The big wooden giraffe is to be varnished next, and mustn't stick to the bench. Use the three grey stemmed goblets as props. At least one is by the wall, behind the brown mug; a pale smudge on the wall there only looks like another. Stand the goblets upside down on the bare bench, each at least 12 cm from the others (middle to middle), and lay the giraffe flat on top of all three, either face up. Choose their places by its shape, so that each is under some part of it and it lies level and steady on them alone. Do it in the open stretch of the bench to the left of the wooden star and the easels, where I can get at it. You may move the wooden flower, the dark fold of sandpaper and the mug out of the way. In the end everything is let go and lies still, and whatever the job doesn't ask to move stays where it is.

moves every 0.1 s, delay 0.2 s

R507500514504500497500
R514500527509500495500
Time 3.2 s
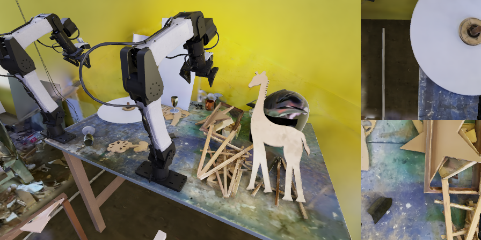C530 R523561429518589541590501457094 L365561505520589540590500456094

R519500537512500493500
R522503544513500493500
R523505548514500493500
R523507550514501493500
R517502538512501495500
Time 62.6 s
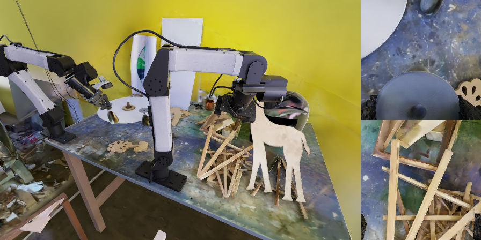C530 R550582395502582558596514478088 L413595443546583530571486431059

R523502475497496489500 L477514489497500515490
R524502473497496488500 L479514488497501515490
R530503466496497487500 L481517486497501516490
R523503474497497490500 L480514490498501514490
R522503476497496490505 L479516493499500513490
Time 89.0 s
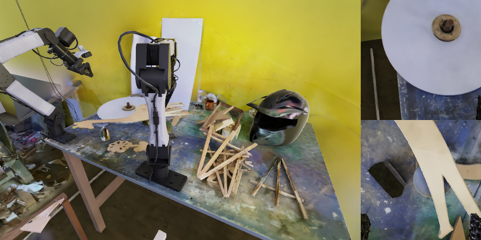C530 R485587442492599511521491597081 L374569492533582547582499443092

R507467493510524509507
R507467494510523509505
R505470494510520508505
R502472495509518508500
R498478497508512507500
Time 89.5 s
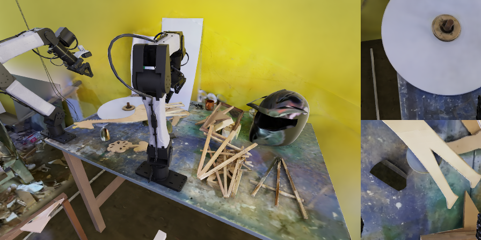C530 R492580440491597520549486586091 L374569492533582547582499443092

R494482499507507506500
R493485500506504505500
R492485501506503504500
R493485501507502504500
R493485501507502503500
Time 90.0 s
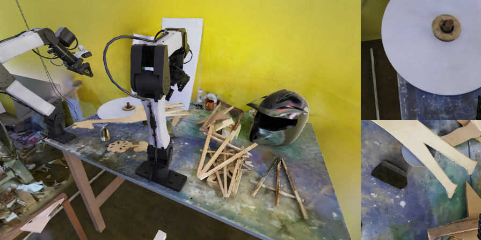C530 R494577438490597523558486580093 L374569492533582547582499443092

R494487501506502503500
R496491502504501502500
R498497502
hold
hold
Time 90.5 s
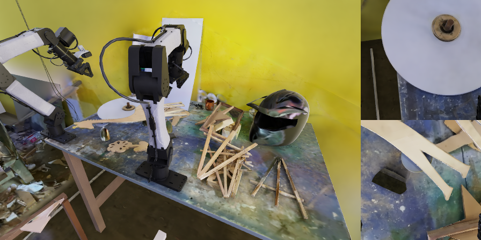C530 R492573438488595529560483578093 L374569492533582547582499443092

hold
hold
R501502500
hold
hold
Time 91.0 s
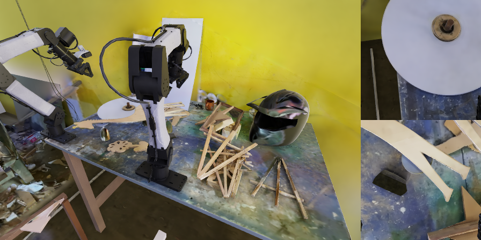C530 R492573439488595530561484578093 L374569492533582547582499443092

hold
hold
hold
hold
hold
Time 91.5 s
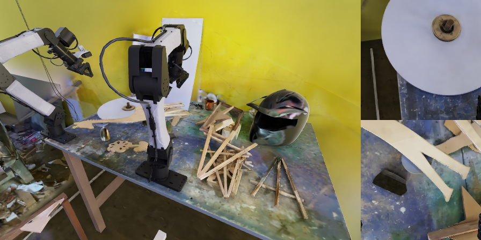C530 R492573439488595530561484578093 L374569492533582547582499443092

hold
hold
hold
hold
hold
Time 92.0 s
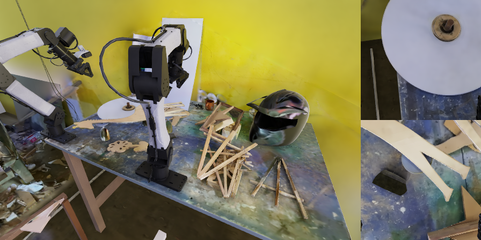C530 R492573439488595530561484578093 L374569492533582547582499443092

done
